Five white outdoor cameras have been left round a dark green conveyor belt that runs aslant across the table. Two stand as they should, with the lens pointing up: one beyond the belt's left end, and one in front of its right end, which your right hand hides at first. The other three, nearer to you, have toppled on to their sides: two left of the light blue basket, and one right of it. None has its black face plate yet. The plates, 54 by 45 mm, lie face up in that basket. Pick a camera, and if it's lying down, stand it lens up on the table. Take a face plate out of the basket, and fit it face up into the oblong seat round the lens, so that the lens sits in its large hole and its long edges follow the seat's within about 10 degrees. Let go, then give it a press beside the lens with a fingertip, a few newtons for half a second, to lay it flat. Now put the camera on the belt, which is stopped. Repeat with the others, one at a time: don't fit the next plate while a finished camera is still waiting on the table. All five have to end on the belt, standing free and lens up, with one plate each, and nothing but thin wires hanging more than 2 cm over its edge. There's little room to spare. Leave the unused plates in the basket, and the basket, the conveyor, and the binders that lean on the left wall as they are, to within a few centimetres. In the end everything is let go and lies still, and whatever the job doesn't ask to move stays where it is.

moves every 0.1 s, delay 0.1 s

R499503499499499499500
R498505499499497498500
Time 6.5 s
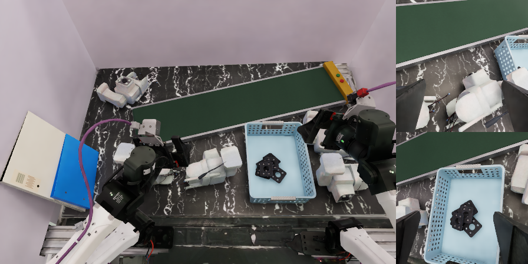C558 R573676358476544586593536507091 L473685355532528591592468477092

R497512498497494496473
R495517497495490493473
R492526495493486490480
R489531493491482488500
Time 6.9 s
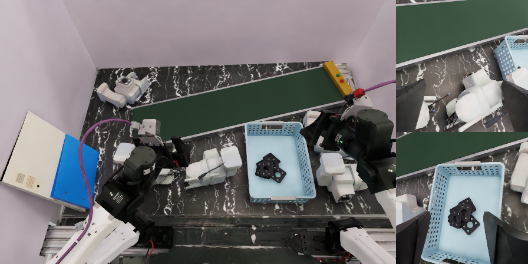C558 R572678358474547584594533510065 L473685355532528591592468477092

R488535490490479487500
R487536489490477486500
R486536488490476486500
R486536488490475485500
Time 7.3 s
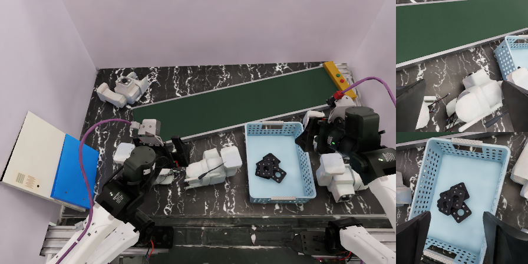C558 R570689357468560573595524522065 L473685355532528591592468477092

R486537488490476485500
R487537487490476485500
R488537487490476486500
R489536487490476486500
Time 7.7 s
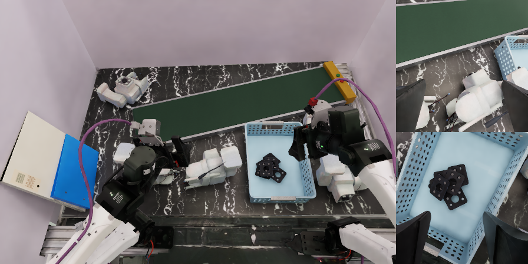C558 R566699354463572559591514540065 L473685355532528591592468477092

R489536488490476486500
R489536487489476486500
R490536487489477486500
R492535487490478487500
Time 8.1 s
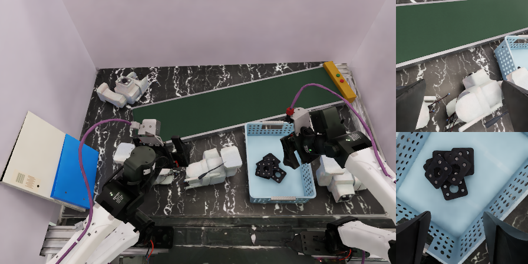C558 R563710352463583542582508557065 L473685355532528591592468477092

R495524490493484490500
R498520492495487492500
R500519493496490493500
R500520493496490493500
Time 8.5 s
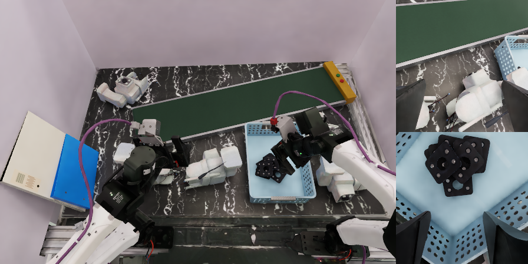C558 R561718350465589530572506569065 L473685355532528591592468477092

R500517493497492494500
R499514496498494495500
R500510498499495497500
R499511499499496497500
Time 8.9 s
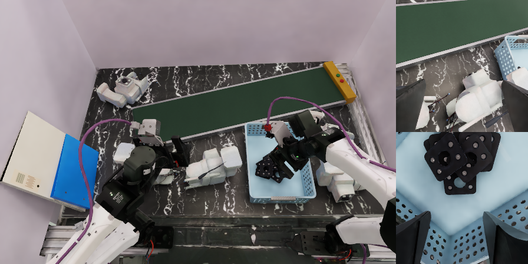C558 R560723348468592524568505573065 L473685355532528591592468477092

R499512499499496497500
R499509499500497498500
R499508500500497499500
R500508501
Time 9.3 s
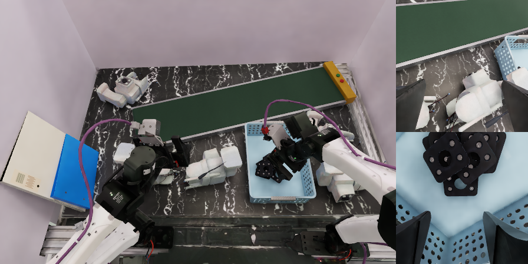C558 R560726347469593521566505575065 L473685355532528591592468477092

R500507501
R500505500
R500503500
hold
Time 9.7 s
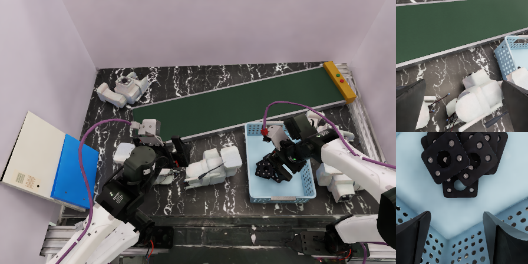C558 R560727347469593521565505575065 L473685355532528591592468477092

hold
hold
hold
hold
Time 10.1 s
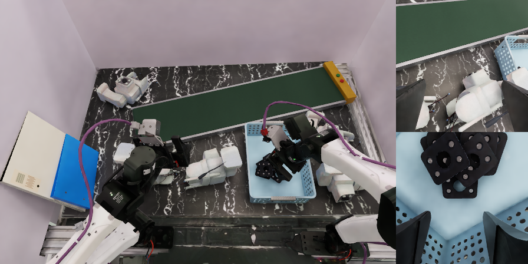C558 R560727348469593521565504576065 L473685355532528591592468477092

hold
hold
R498499500501502499500
R498499501501504499500
R496497501502508497500
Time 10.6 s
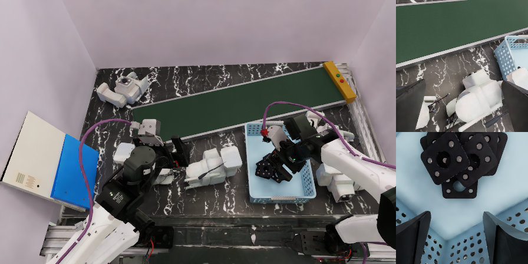C558 R560727348469593521565504576065 L473685355532528591592468477092

R495495502503513496500
R493493503504519495491
R492490506505524494491
R492487509507528493493
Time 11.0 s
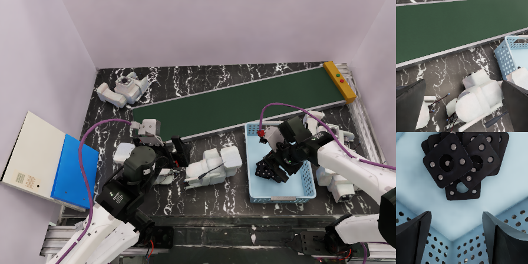C558 R558728347475594524570500571060 L473685355532528591592468477092

R491483512508530493500
R491481513509532492500
R493482511509533492500
R495483509508533491500
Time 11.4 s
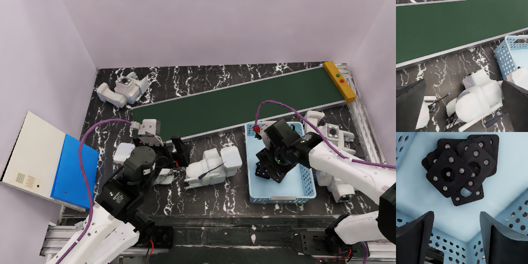C558 R553725348487593534583492555057 L473685355532528591592468477092

R498483508508534491500
R498482508508534490500
R499482507509534490500
R500482506509533490500
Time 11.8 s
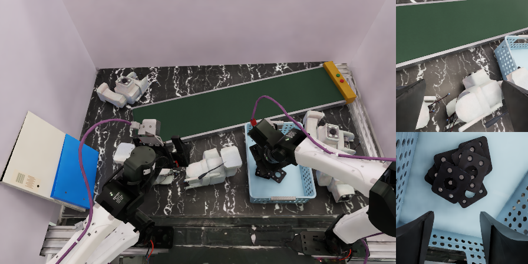C558 R549723350504592540593483531057 L473685355532528591592468477092

R502483504509533489500
R504487504508530489500
R505490503508527490500
R508495502507522491500
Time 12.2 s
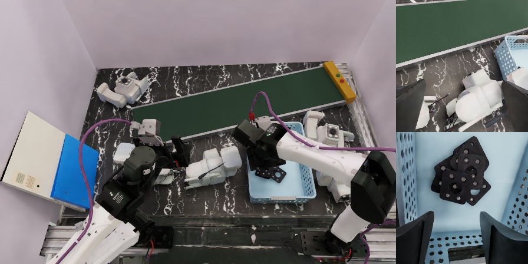C558 R545721352520589541597475506057 L473685355532528591592468477092

R509496501507518492500
R508494502506512494500
R507494503506508495500
R507495503505506496500
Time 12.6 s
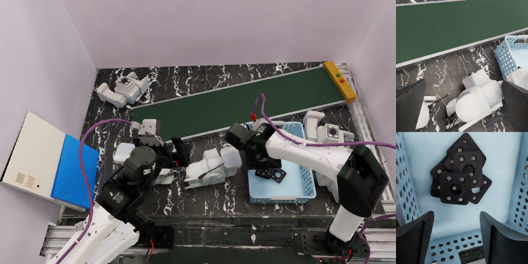C558 R545723352530587540595471492057 L473685355532528591592468477092

R507494504505504496500
R507494503504503496500
R507494503503503495500
R508494502503502495500
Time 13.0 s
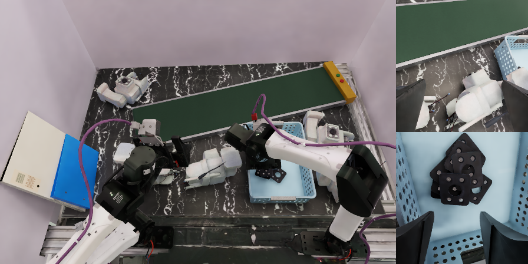C558 R545723352530587540595471489057 L473685355532528591592468477092

R508494502503502495500
R507492503504502496500
R506493502503502496500
R504494501502501497500
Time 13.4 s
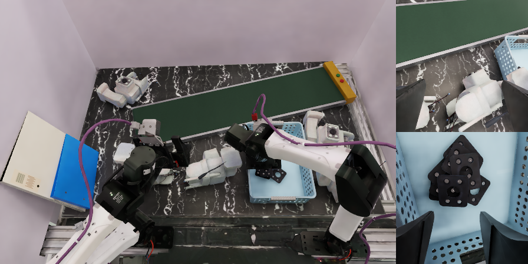C558 R546723353533585541595470488057 L473685355532528591592468477092

R502495501
R501497501
hold
hold
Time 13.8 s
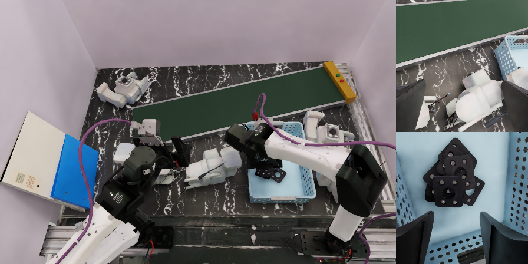C558 R547722353535584542594467487057 L473685355532528591592468477092

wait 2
R500500500501502502500
R501500499501503502500
R504500499503507504500
R507500498504511506500
